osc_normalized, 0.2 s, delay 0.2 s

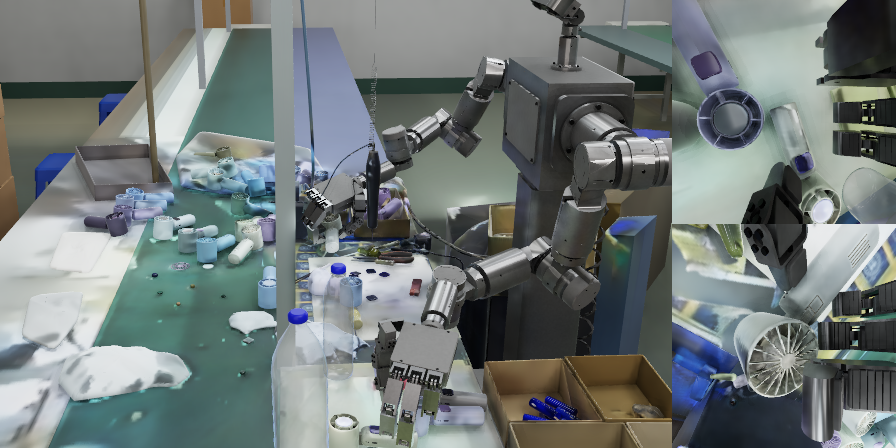R 495 -291 61, 3 -6 -100, -100 -5 -3, 27, tips -59 -70 133, -69 -114 135, -35 -109 116, -6 -90 64. L 432 576 74, 29 -21 -93, -9 97 -24, 47, tips -57 82 129, -64 135 124, -42 160 129, -11 105 33. Camera 598 1772 865, -5 -94 -35, -100 6 0

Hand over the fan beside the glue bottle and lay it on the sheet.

[0.001, 0.001, 0.027, 0.000, 0.000, 0.000, 1.00, 0.000, 0.000, 0.000, 0.000, 0.000, 0.000, 0.000, 0.000, 0.000, 0.000, 0.000, 0.000, 0.002, -0.004, 0.029, 0.000, 0.002, 0.000, 0.22, 0.000, 0.000, 0.000, 0.000, 0.000, 0.000, 0.000, 0.000, 0.000, 0.000, 0.000, 0.000]
